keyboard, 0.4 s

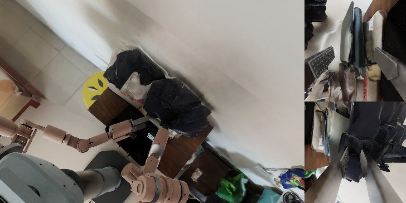R 64 1317 182, 29 59 75, 22 -80 55, 21. L -36 1488 225, 89 24 38, -16 96 -24, 82. Camera 1608, 0 98 22, 100 0 0

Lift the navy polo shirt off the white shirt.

R> x21 L> d9 r1 e1 j1
